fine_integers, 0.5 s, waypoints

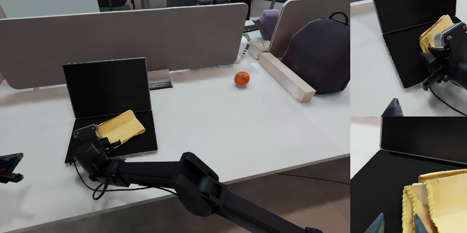R 504 207 37, 94 19 -27, 21 -98 4, 31. L 362 351 176, 81 -39 -44, -42 -91 2, 0. Camera -31 31 605, 71 -17 -68, -24 -97 0
50355,20703,3749,-24094,-2862,-18364,3064,36231,35061,17649,24223,-5229,15017,0

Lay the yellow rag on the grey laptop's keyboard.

49601,20291,6844,-23956,-2766,-18343,5456,36216,35045,17671,24228,-5209,15015,0
